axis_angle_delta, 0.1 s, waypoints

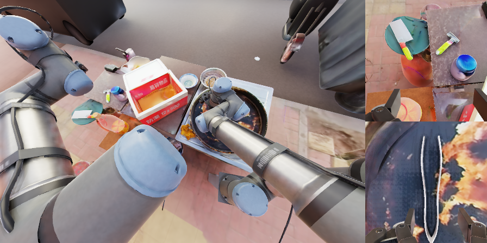R 428 -84 102, 0 0 -100, 81 -58 0, 56. L 372 634 419, 20 58 -79, 95 -32 0, 88. Camera 82 2 767, 38 15 -91, 17 -98 -9

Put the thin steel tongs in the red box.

right position: 0.0 0.1 -1.2; rotation: -0.11 0.69 0.71 0.2; gripper: 5.6
left position: 0.0 0.0 0.0; rotation: -0.50 0.25 -0.83 0.3
